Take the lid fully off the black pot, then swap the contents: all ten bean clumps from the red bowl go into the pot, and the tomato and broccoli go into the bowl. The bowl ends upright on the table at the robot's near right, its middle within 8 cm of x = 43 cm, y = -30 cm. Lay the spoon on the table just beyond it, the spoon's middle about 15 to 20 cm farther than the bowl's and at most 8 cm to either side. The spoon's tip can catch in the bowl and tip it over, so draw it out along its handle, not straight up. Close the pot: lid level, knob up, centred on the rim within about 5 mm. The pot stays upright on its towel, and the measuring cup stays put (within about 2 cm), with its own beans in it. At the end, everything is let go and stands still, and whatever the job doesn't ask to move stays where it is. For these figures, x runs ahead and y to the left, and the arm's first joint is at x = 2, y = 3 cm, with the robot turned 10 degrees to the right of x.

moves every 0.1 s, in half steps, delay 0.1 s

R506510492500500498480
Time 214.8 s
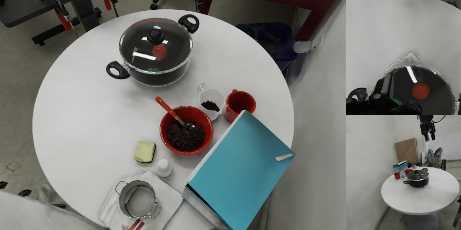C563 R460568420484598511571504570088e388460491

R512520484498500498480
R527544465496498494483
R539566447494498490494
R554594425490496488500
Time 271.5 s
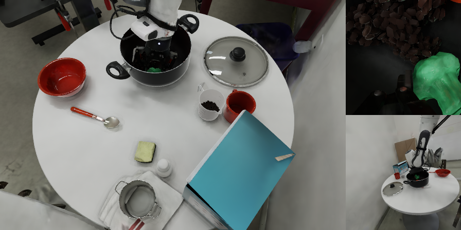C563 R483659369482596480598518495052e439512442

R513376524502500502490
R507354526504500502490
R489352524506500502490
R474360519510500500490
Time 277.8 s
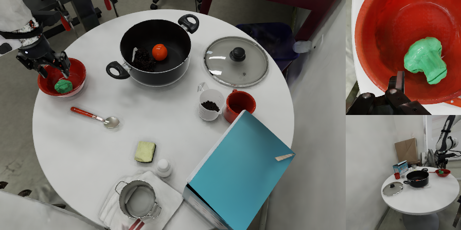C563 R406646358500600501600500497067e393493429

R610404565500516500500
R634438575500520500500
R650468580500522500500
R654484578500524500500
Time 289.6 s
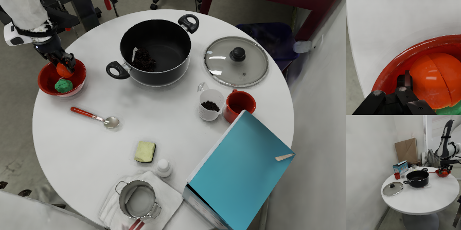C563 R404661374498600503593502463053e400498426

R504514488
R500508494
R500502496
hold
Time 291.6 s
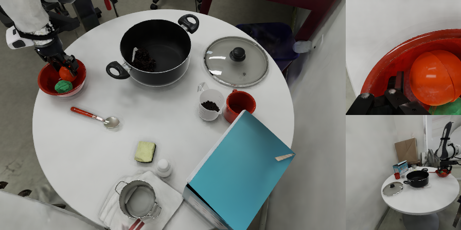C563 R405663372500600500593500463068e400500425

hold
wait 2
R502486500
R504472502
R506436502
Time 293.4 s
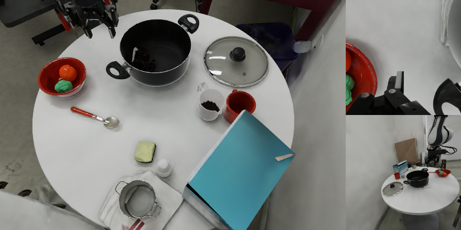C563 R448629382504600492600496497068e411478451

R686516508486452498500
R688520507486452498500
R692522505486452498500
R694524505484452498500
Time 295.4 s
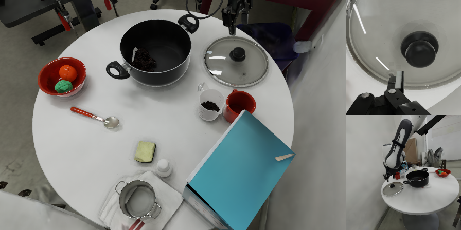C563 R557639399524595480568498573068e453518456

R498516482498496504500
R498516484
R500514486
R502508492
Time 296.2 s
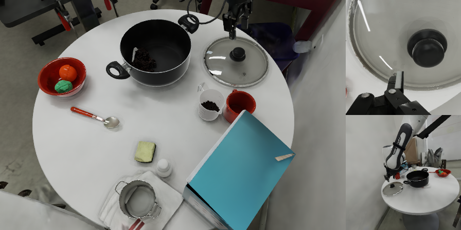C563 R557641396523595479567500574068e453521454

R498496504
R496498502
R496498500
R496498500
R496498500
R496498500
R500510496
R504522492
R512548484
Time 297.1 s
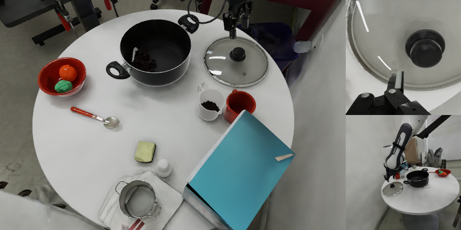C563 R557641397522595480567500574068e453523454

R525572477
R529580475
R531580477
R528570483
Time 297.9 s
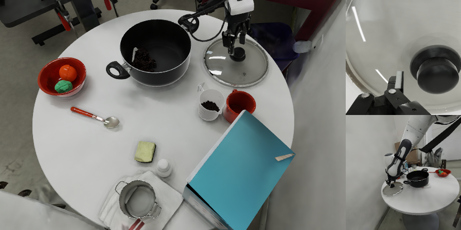C563 R559657393521596479567501574068e455538453

R516522496
R514514496
R512508498
R510508498
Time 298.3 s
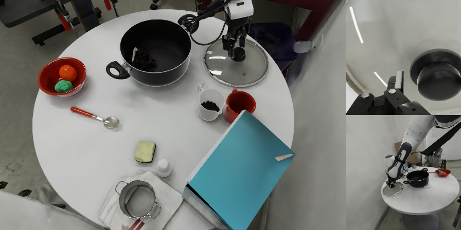C563 R560659393522595479567501574068e455541453

R510508500
R508508500
R506508502
R504504502
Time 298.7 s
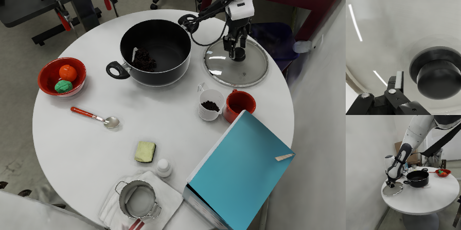C563 R561660393522595479567501574068e455543453

hold
hold
hold
hold
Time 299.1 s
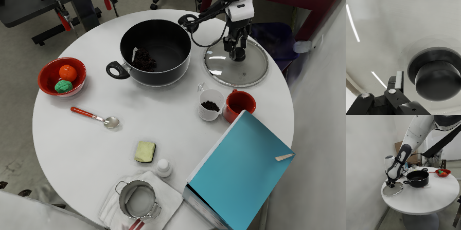C563 R561660393523595479567500574068e455544453

hold
hold
R498500502500500502460
R498498502500500502460
R498498502500500502460
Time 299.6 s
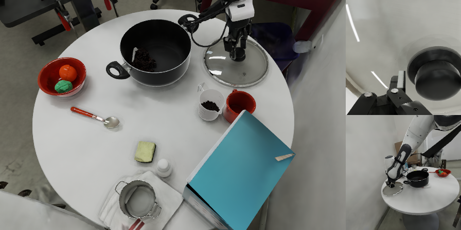C563 R561660393523595480567500574059e455544453

R500498502500500500460
R500498502500500500460
R500498502500500500460
R500498502500500500460
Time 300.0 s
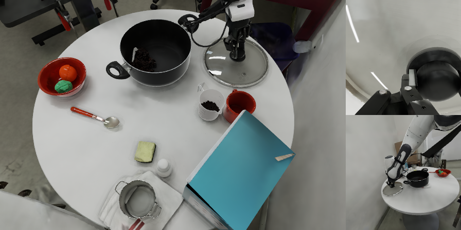C563 R561660393522595480567500574045e455544453

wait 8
R500486502
R500474500
R502442500
R504412498
R508370496
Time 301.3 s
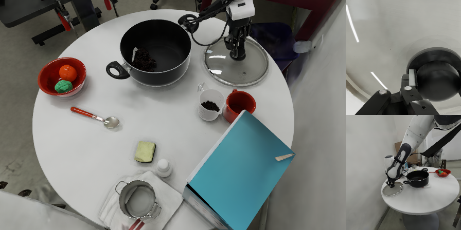C563 R562659393523595480567500575045e455541453

R506340498
R500324500
R492318502
R462340501
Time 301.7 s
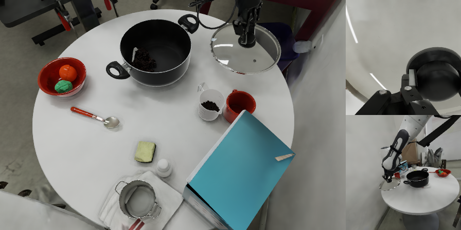C563 R565639392523595479567500574045e454529454

R434364500
R386410495
R348442490
R316466486
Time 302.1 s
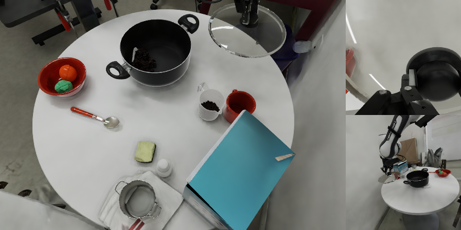C563 R555621392521596480567501574045e447509455

R300474483
R292474487
R294470491
R298464495496498494490
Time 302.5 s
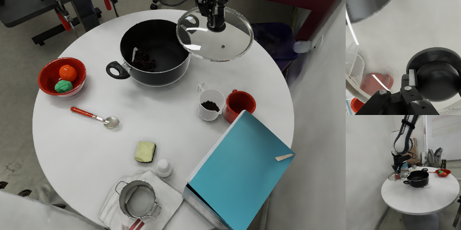C563 R530622389520596481567501574045e437495453

R304462495496498494490
R320464496496498494490
R336468494496498494490
R378492495496498492490
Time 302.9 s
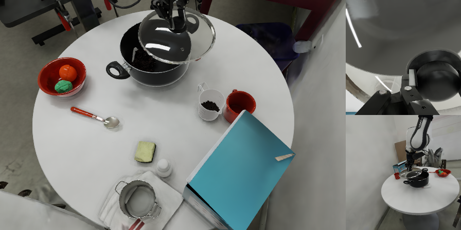C563 R497622387519596482568501574045e423484452

R414514494494498492490
R460524493494498492490
R492526492494498492490
R510512484492498492490
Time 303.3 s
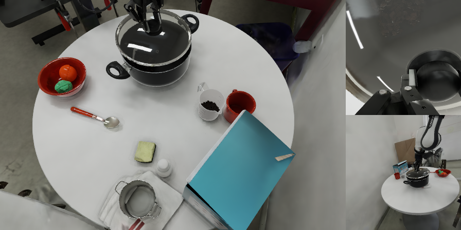C563 R484626389519597482568500574045e418481451

R519500476492498492490
R519490472492498492490
R519486470492498492490
R519484470492498492490
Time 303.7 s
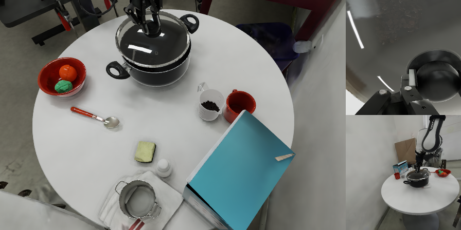C563 R484629390519597483568500574045e419483449

R519484470492498492490
R515488474492498494490
R510492480496498496490
R506498488
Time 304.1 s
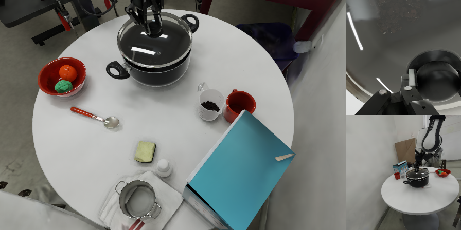C563 R485627387522596480567500574045e418483449

R504502494
R504504500
R504502504
R504500506
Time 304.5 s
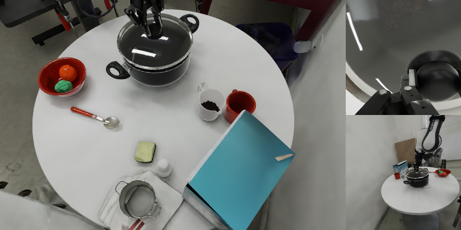C563 R486627386523595480567500575045e418483448

R502498504
hold
hold
hold
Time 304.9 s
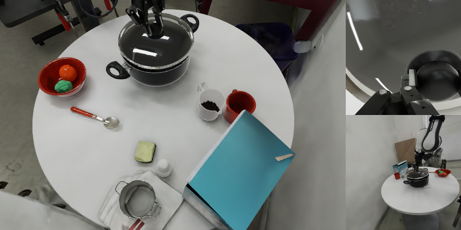C563 R486627386523595480566500575045e418483448

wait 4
R498508500
R498516500
R498522500
R498528498
R498530498
R500530494
R500524492
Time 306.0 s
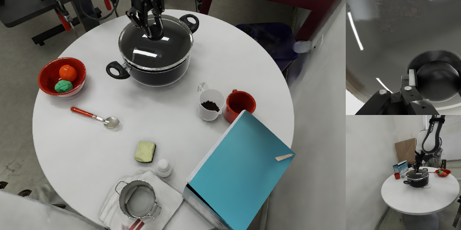C563 R486630387523595481567499575045e419485447

R500516492
R500510492
R500508494
R500506494
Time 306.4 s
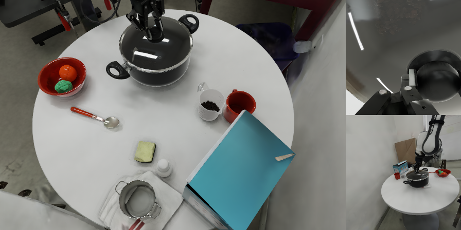C563 R486632387523595481567499575045e420486446

R500506494
R500506496
R502506498
R502504500
hold
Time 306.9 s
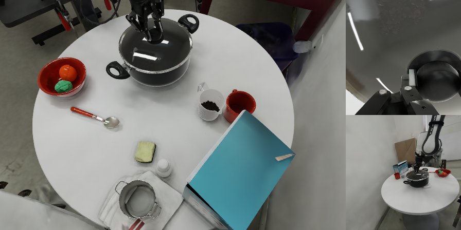C563 R486632386523595480567500575045e420486446

hold
hold
hold
hold
R500500500500502500525
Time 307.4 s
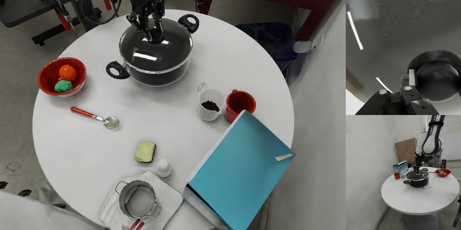C563 R486632386523595480566500575045e421487446

R500500502500502500525
R500500502500502500525
R498502504500500502518
R494506508502500502508
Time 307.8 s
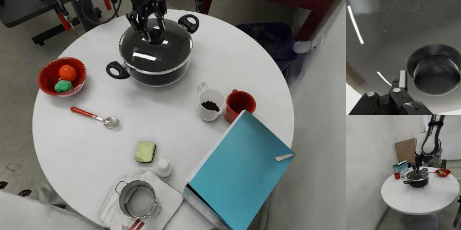C563 R487632385524595479567500574066e421487446

R492506508
R492506506
R492506506
R492504506
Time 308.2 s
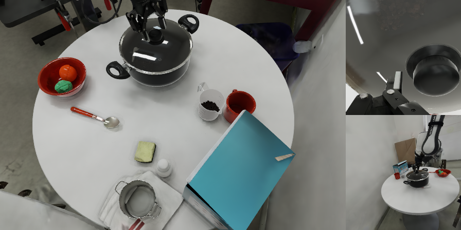C563 R487632386523595479567500574070e421487446

R494504504
R496502502
hold
hold
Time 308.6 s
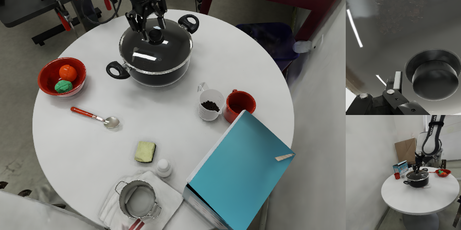C563 R486632386523595479567500574070e421487446

hold
R498488500
R500478500
R502448502
R502420502
R502400504
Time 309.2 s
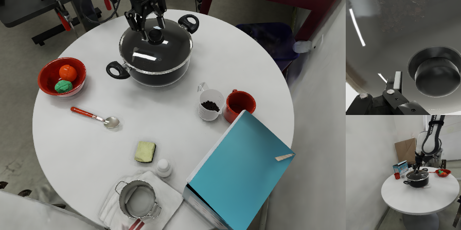C563 R486630385523595480567500574070e420485447

R496390506
R494406510
R492426514
R492456514
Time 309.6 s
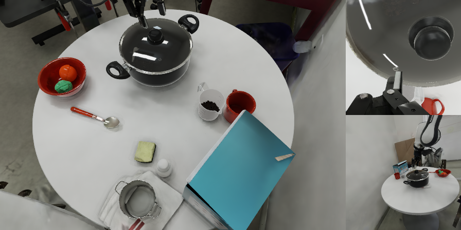C563 R487615384523595479568500574070e413478452

R494478514
R498492512
R500496510
R502496508
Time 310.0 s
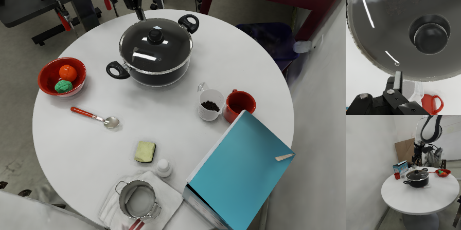C563 R486613385522595479568500574070e411476455

R502494506
R500494502
R498494502
R498496500
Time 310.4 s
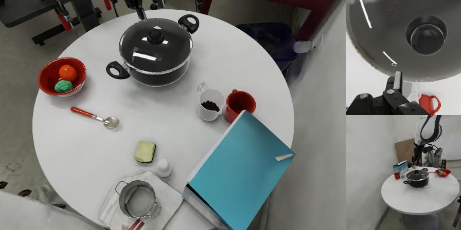C563 R486613386523595480567500574070e411475455

hold
hold
hold
hold
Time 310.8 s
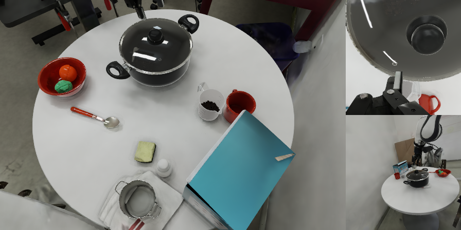C563 R486612386523595480567500574070e411475455

hold
hold
hold
hold
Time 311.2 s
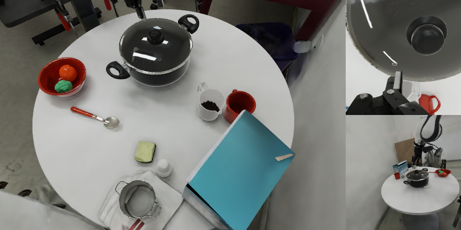C563 R486612386523595480567500574070e411475455

hold
hold
hold
hold
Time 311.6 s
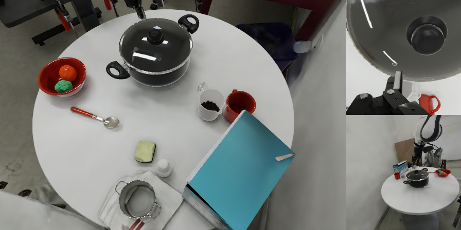C563 R486612386523595480567500574070e411475455

hold
hold
hold
hold
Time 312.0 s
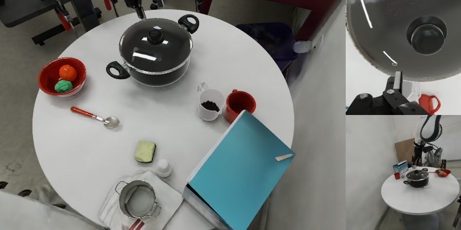C563 R486612386523595480567500574070e411475455

done
